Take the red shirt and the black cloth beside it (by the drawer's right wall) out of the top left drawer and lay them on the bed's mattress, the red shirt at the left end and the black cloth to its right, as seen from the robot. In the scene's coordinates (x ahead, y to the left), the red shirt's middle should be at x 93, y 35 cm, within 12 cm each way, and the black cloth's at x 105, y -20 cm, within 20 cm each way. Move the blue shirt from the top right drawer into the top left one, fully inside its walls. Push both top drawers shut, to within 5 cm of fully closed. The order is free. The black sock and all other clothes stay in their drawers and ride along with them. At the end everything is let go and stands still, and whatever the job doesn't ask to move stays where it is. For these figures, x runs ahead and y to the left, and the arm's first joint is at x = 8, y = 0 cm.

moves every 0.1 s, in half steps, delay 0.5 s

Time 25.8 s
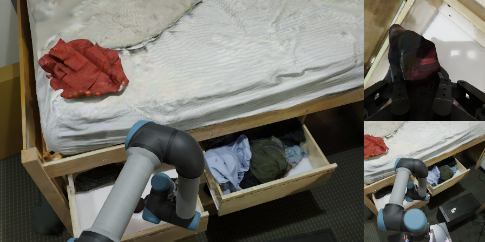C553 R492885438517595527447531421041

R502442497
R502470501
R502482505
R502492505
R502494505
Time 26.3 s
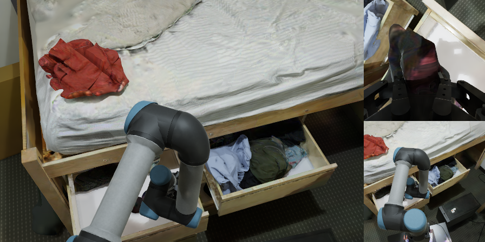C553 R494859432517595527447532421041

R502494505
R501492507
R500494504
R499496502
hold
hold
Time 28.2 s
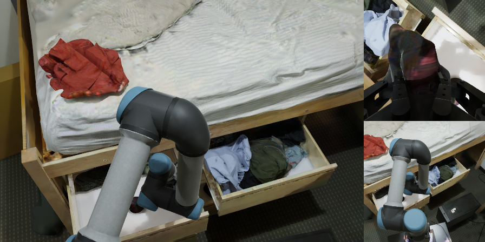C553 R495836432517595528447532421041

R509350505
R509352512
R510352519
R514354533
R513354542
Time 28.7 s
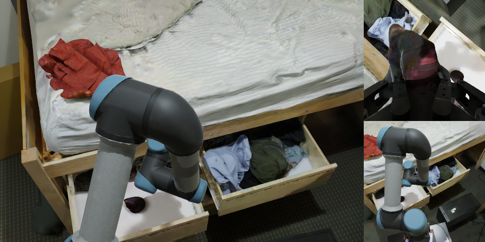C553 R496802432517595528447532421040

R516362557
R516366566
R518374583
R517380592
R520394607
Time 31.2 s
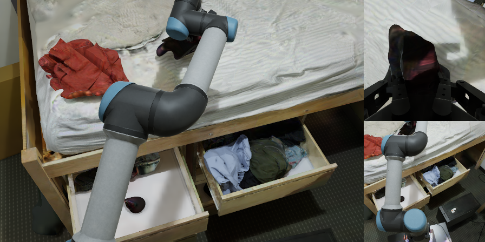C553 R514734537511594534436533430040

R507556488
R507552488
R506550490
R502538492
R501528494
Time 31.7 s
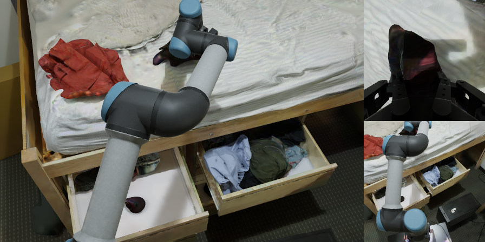C553 R516751535511593534436533430040

R500518496497502501536
R502516497497502501536
R502516497497502501536
R501512498499500502529
R501506498500500500516
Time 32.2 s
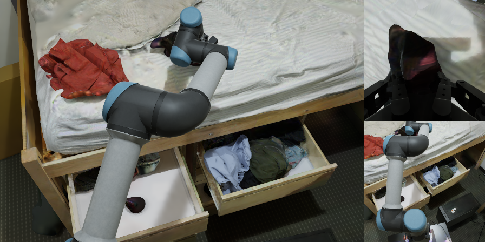C553 R517758533511593534436533430040

hold
hold
hold
hold
hold
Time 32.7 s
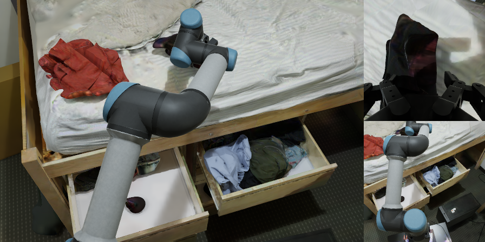C553 R517760533511594533436532430073

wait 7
R502484497
R502468492
R505436482500500500506
R509414475500500500506
R521406459500500500509
R529414448
R547444421
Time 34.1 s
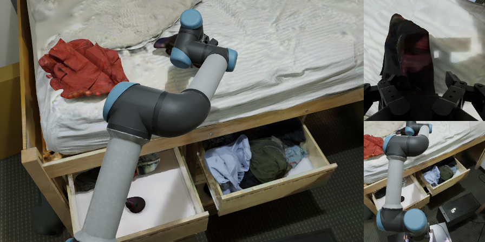C553 R517759532511594533436532430075

R560468405
R573494385
R580500382
R583510377
R582514378502502501500
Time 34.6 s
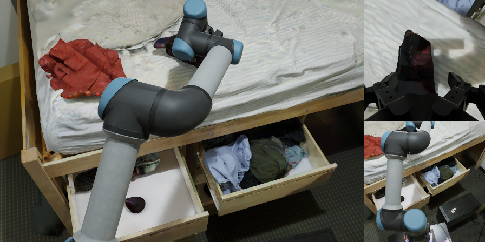C553 R521744524511594533436532430084

R580532382501506503500
R578548388502512505500
R572576407501520507500
R564594421501524510500
R551618446499530513500
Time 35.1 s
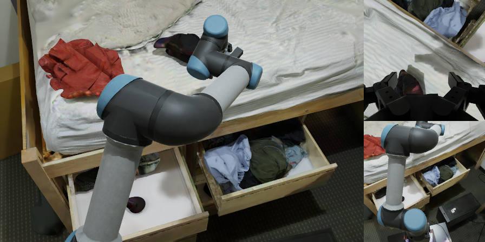C553 R537744498511594533436532430084

R541632459498534515500
R529644482497540517500
R524646490499540518500
R518650501499540518500
R516650504499540518500
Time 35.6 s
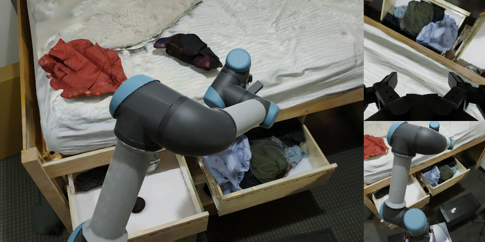C553 R553760476510594532426528439084

R514650508499540518500
R517648507499540518500
R516648509498538515500
R514648512498536515500
R510648519500528512500
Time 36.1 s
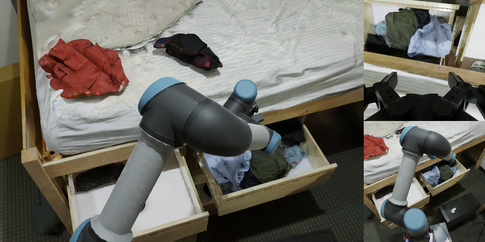C553 R559792473506596528408516464084

R509646525501524510500
R507644533499514506500
R503640540500508504500
R498620540
R497604535
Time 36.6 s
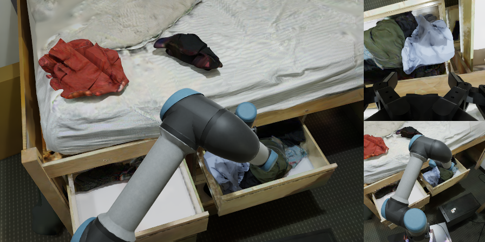C553 R561826475502597526400504493084

R497572526
R496554519
R498524508
R498512503
hold
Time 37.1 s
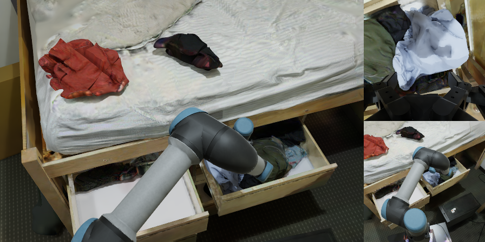C553 R562856482500597526400500502084

hold
R501516503
R502532505
R504562514498496499500
R505580516
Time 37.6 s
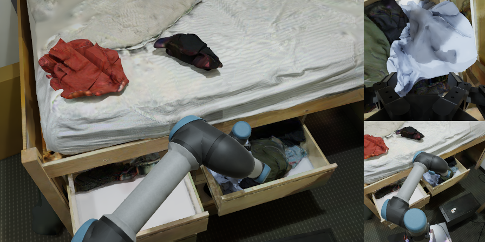C553 R562865485500596526400500502084

R506598522500494500500
R503604523
R501594523
R498580520
R498554512
R497540510
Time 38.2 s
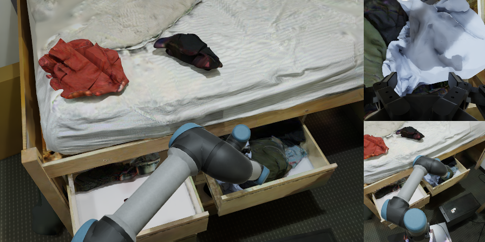C553 R563876487500597526400500500084

R497528505
R499526506
R498518503
R499508502
R498502499498498499460
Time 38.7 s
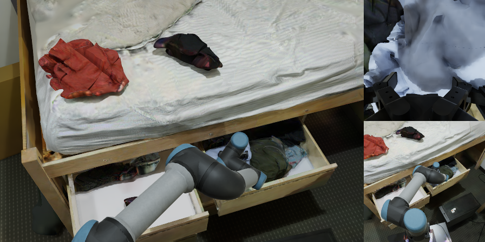C553 R563894492500597526400500499084

R498502499498498499460
R499500502500498500460
R500500500500500500460
R498502499500500500460
R501502498500500500460
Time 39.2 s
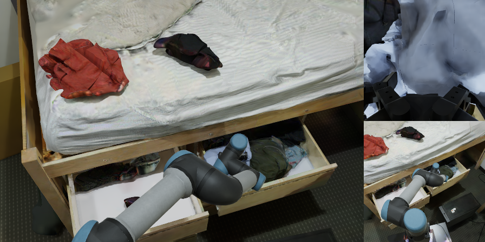C553 R563898493500597526400500499084

R500500500500500500466
R500500500500500500472
R500500500500500500485
R502498501500500500486
R502498501500500500487
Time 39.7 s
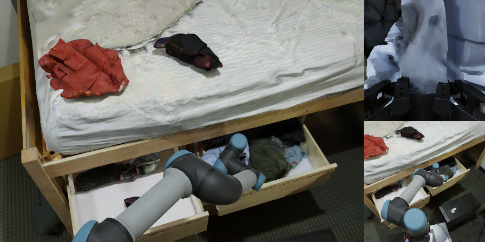C553 R563898493500597526400500498031

R502498501500500500487
hold
hold
hold
hold
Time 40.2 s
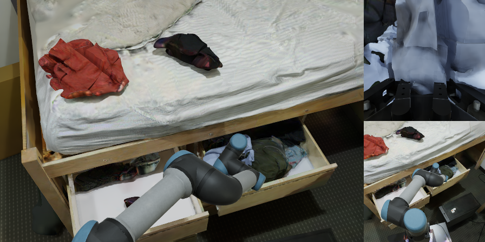C553 R563898493499597526400500498013

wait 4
R501482498
R502464497
R503432490
R504410489
R500388475498498499490
R495378468497498498490
R486366451494496499490
R480360441492496498490
R478356433490494497490
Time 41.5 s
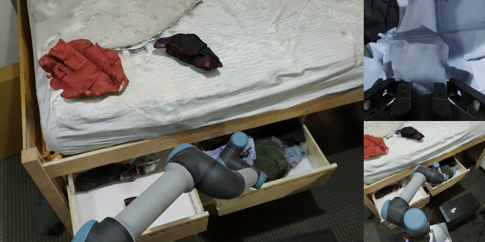C553 R563891491499597525400500498012

R478358433489494496490
R480374441490494497490
R484390447492494498490
R489422462496496500490
R492442473496498500490
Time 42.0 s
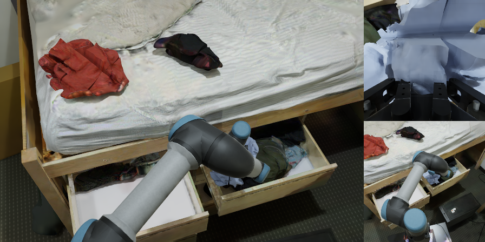C553 R560863481499598521400500496012

R496472486
R498486495
hold
hold
hold
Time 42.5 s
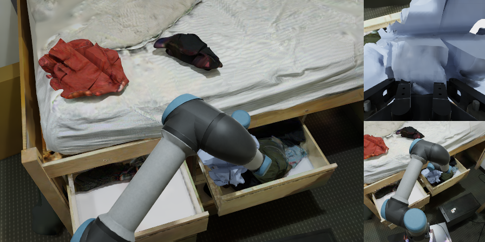C553 R556839469499599514400501491012

hold
R484498496
R468500491501496498490
R436502483498494499490
R418504479498490499490
R387504469497488501490
R371504465498486499490
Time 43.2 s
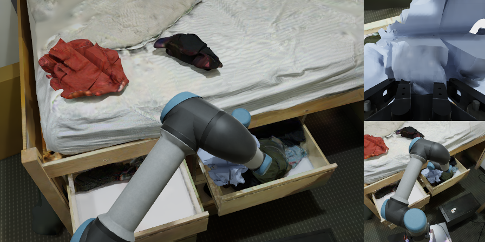C553 R555837468499599514400501491012

R357504461498486499490
R357506461498486499490
R357506461497486501490
R357506461497486501490
R361516466498486499490
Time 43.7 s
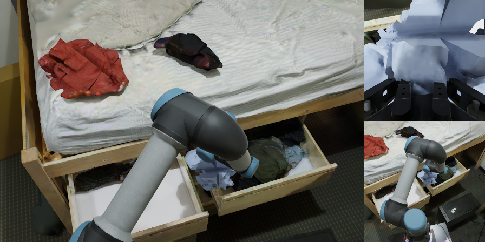C553 R538838463499599512401501485012

R364528468498486499490
R380554477498488499490
R389574482497490501490
R415598492497494501490
R433608501498494499490
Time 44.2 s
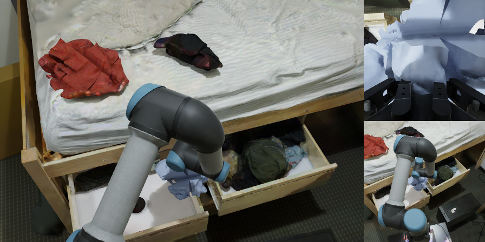C553 R506839454498599510403500474012

R457618511
R469622515
R478622515
R480622516
R482614515
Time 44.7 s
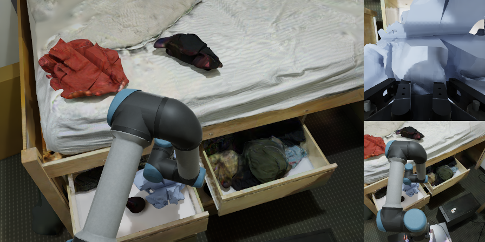C553 R481855451497600509406500467012

R483606514
R487584507
R490568501
R496554495
R497554494
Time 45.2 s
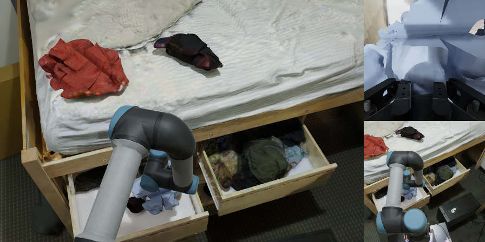C553 R476879455498600509406501466012

R497552494
R497552494
R497548494
R498546492
R498530492
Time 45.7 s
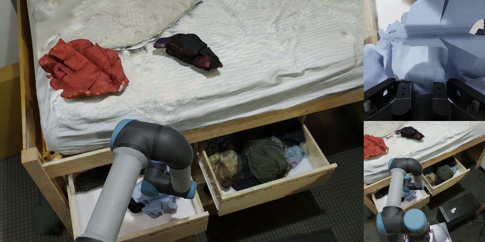C553 R474895457498600509406501466012

R498516492
R497506494497500501540
R498506495497500501540
R498506495497500501540
R497504496500500500535
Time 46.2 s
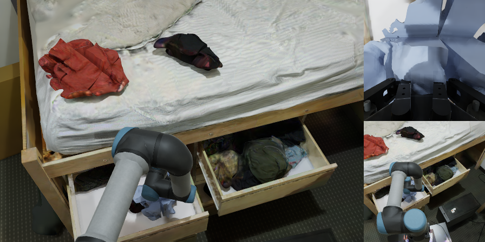C553 R474904457498600509406501466012

R499502497500500500522
R499502497500500500510
hold
hold
hold
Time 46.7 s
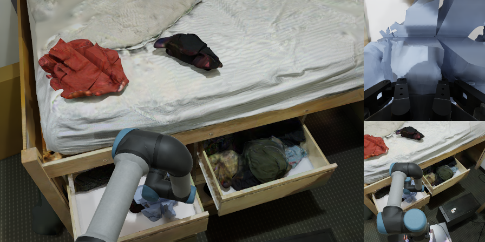C553 R474905456497600508406500466041

hold
hold
hold
hold
hold
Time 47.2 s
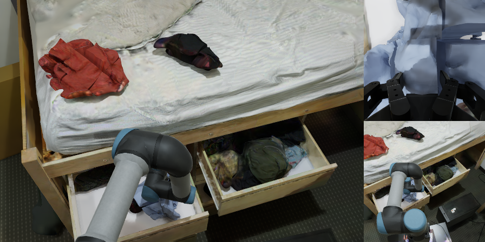C553 R474906456497600508406500466057

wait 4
R501484498
R501468494
R503432490
R508408490
R511376485
R513364480
R519374458504502500493
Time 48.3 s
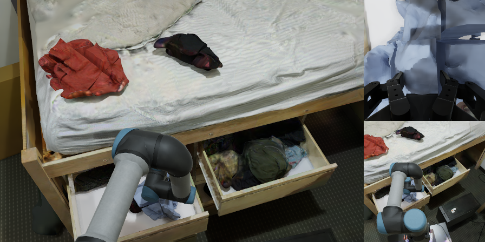C553 R474905455497600508406500466057

R526396441508502502493
R536436408510502503480
R541460390511502504487
R545484370514502503474
R545490367514502503486
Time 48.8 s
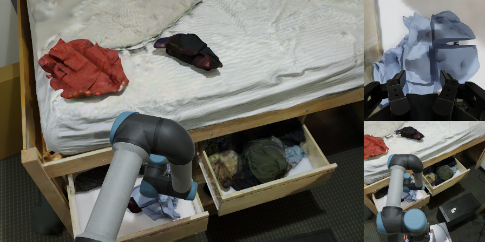C553 R475883449497600507406500466057

R545498362513502505474
R545500362511502504486
R538518382511502504479
R531534398510502503491
R521566438505502503490
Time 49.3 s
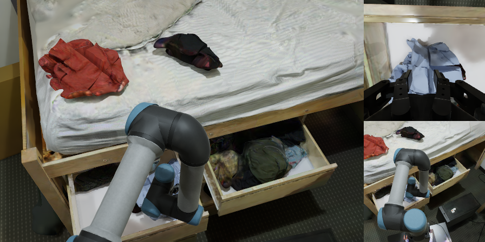C553 R483871425495599515405500467031

R513582461
R505596491
R501594498
R502574505
R500554504
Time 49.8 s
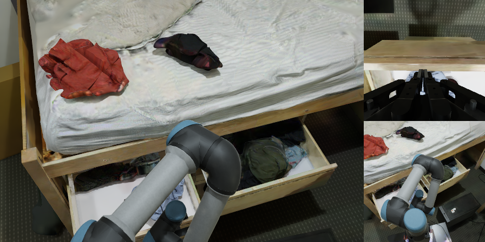C553 R491875398492597523405500469003

R501526503
R501512503
hold
hold
hold
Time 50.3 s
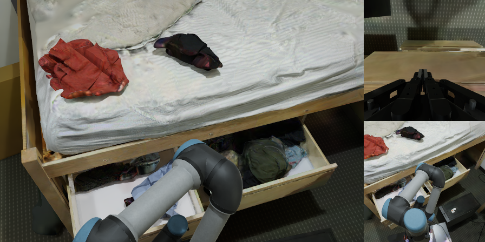C553 R492894395492597524405500469001

hold
R499500511
R495502518
R495502522
R497500521
R497498521
R497498521
R496498523
R498498524
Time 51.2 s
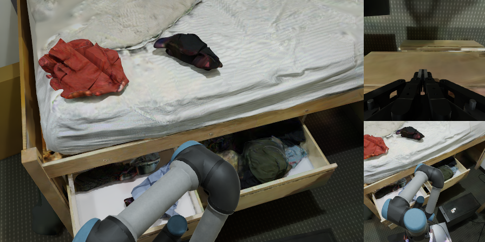C553 R491897397492597524405499469001

R496498528504500500499
R495496529506500501499
R492496539509500500499
R491496545511500501499
R486496558514500503499
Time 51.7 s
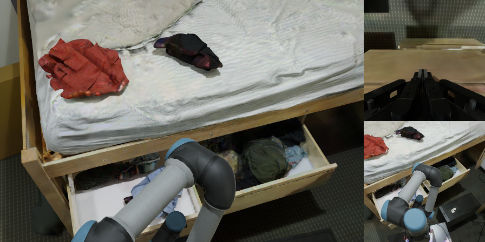C553 R490898401492597523405499469001

R484496566516500504499
R477496579518498505499
R475496587520498505499
R470496598522500505499
R468496606524500506499
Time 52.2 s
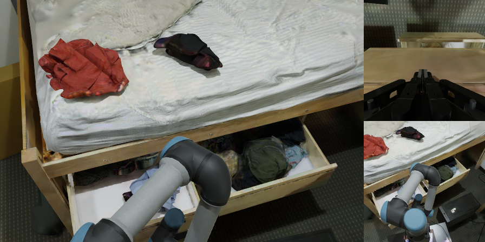C553 R488898408491595528405500469001

R465496611526500507499
R464496613527500508499
R463496615527500508499
R463494615527500508499
R463494615527500508499
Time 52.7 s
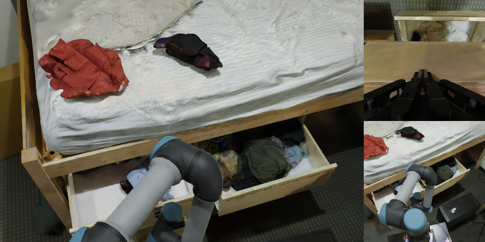C553 R482897425487590541405500469001

R464494613527500508499
R464496610519500506499
R466496607514500503499
R469496597506500501499
R472498587
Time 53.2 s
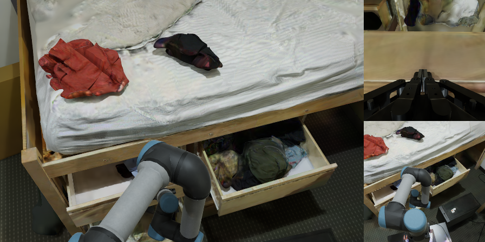C553 R474897450481579558405500469001

R475498573
R476500567
R481500554
R484500546
R489500533
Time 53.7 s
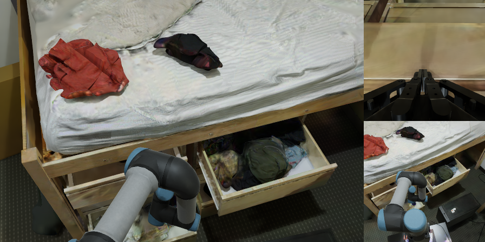C553 R467897474478571567405500469001

R491502525
R495502513
R497502505
hold
hold
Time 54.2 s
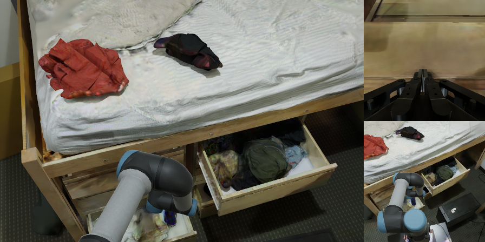C553 R462897487478571567405500469001

R506502485
R516502472
R533500445
R545496431
R563492404
R573492394
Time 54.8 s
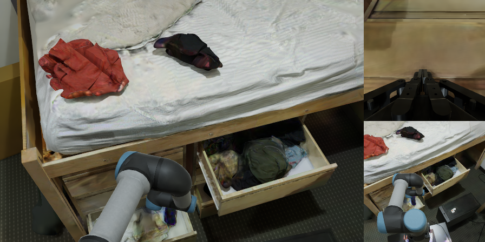C553 R462897490478571567405500469001

R587490388498502499499
R594492392497502498499
R605490398492504498499
R611492404490506497499
R618490412489508496499
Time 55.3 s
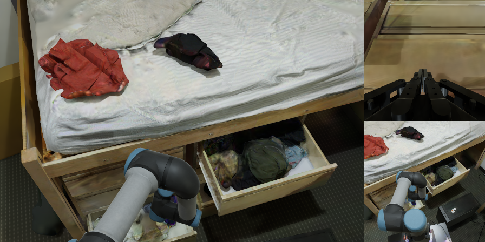C553 R470897474478571567405500469001

R621492414487508495499
R624492418487508495499
R624492418484508496499
R626494422484508496499
R627494424484508496499
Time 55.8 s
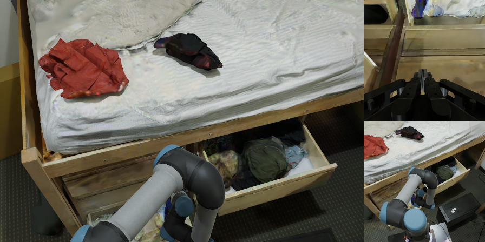C553 R492897449481575563404499472001

R628494443487508495499
R625494460489508496499
R621494492493504496499
R615494511
R604494531
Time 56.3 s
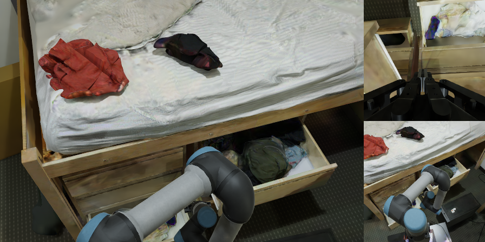C553 R519896430487583554402499478001

R597494536
R574494532
R557494525
R530494512
R518494508
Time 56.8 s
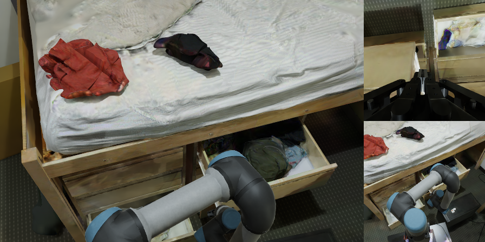C553 R545896425491587549402500482001

R508492502
R508494502
R508494502
R507494504
R503496502
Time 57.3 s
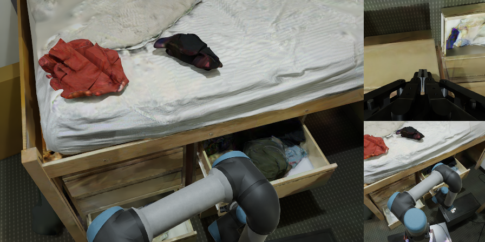C553 R557896429491587549402500482001

hold
hold
hold
R496498507
R492496514
R489498519
